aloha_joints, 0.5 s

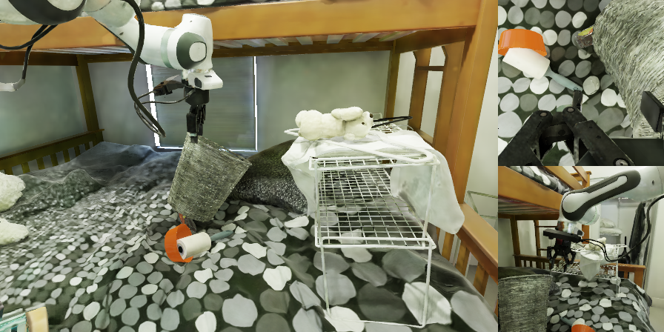R joints 18 23 17 -90 3 120 71, 573 412 360, 0 21 -98, 63 76 16, 62. Camera 193 -470 560, 52 80 -30, 83 -55 -4
[0.322, 0.395, 0.298, -1.565, 0.050, 2.087, 1.233, 0.70]

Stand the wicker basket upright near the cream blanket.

[0.282, 0.608, 0.305, -1.332, 0.021, 2.118, 0.906, 0.70]
